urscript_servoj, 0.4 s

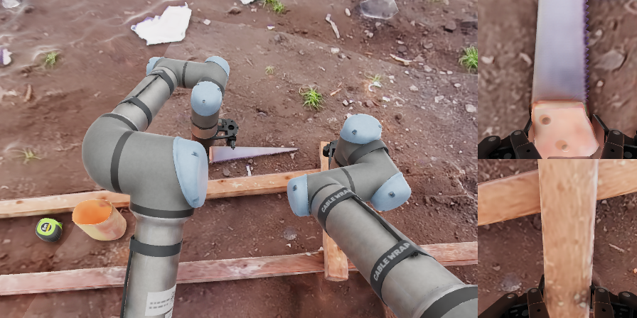R joints -74 -94 -126 -59 90 19, 407 -299 97, -15 -4 -99, -6 -100 5, 48. L joints -98 -146 -56 -249 263 -108, 591 91 19, -1 13 -99, -99 -16 -2, 73. Camera 70 -44 927, 50 1 -87, 4 -100 1
servoj([-1.2982, -1.6468, -2.2062, -1.0216, 1.5707, 0.3290]) # right
rq_move(116) # right
servoj([-1.7058, -2.5458, -0.9774, -4.3540, 4.5881, -1.8810]) # left
rq_move(43) # left

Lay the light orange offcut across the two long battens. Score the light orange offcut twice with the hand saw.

servoj([-1.2989, -1.6466, -2.2089, -1.0203, 1.5706, 0.3277]) # right
rq_move(44) # right
servoj([-1.7059, -2.5454, -0.9824, -4.3511, 4.5883, -1.8811]) # left
rq_move(1) # left
